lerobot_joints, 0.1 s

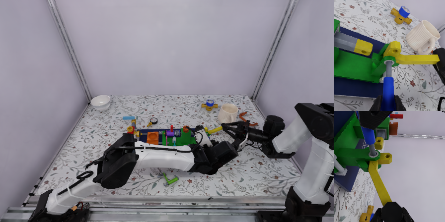R joints -1 108 27 70 -63 -103, 350 -254 118, 47 88 -9, 0 11 99, 19. L joints -75 150 124 -21 -52 -72, 281 -165 87, 87 -22 -44, 2 -88 48, 12. Camera -173 6 660, 77 2 -64, 1 -100 -2
{"right_j1.pos": -1.0, "right_j2.pos": 107.9, "right_j3.pos": 26.7, "right_j4.pos": 69.8, "right_j5.pos": -62.6, "right_j6.pos": -102.6, "right_grip.pos": 22, "left_j1.pos": -75.4, "left_j2.pos": 149.5, "left_j3.pos": 124.2, "left_j4.pos": -21.4, "left_j5.pos": -51.9, "left_j6.pos": -72.4, "left_grip.pos": 13}

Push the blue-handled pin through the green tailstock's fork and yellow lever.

{"right_j1.pos": -0.6, "right_j2.pos": 107.8, "right_j3.pos": 26.6, "right_j4.pos": 69.9, "right_j5.pos": -62.3, "right_j6.pos": -102.3, "right_grip.pos": 0, "left_j1.pos": -74.8, "left_j2.pos": 149.6, "left_j3.pos": 124.1, "left_j4.pos": -20.5, "left_j5.pos": -51.7, "left_j6.pos": -72.1, "left_grip.pos": 0}
